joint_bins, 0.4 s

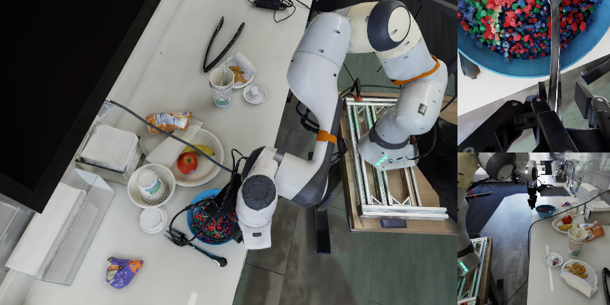R joints 155 -43 -109 -110 -48 116 -75, 487 359 78, 1 -2 -100, -63 -78 1, 36. Camera 530 584 1027, 3 -44 -90, -100 -4 -1

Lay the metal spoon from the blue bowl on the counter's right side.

124 119 136 129 118 121 133 1
